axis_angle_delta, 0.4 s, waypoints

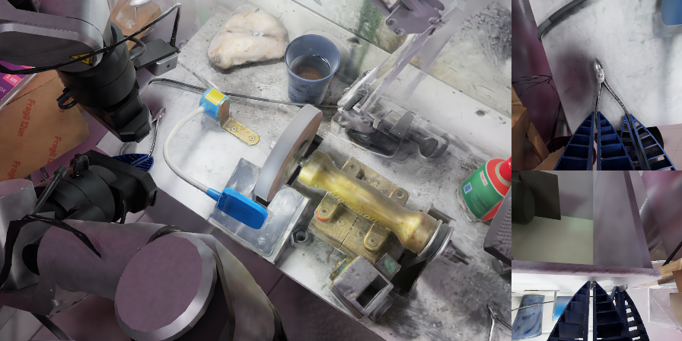R 408 120 15, 67 14 -73, -21 98 0, 4. L 419 164 18, -3 -4 -100, -6 -100 4, 4. Camera 249 -199 750, 30 22 -93, 59 -81 0

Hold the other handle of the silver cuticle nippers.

right position: 0.0 0.0 -0.1; rotation: -0.01 0.07 -1.00 0.4; gripper: 0.0
left position: -0.2 -0.5 -0.1; rotation: 0.00 0.00 1.00 4.0; gripper: 0.0
